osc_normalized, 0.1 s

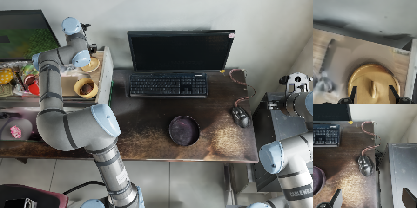R 373 -379 431, 49 1 -87, 1 -100 0, 88. L 764 458 262, 29 12 -95, 26 -96 -4, 50. Camera -115 5 1292, 49 6 -87, 3 -100 -5

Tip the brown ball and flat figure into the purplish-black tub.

[0.000, 0.000, 0.000, 0.000, 0.000, 0.000, -1.00, -0.005, -0.001, -0.001, 0.003, 0.006, -0.007, -0.13]
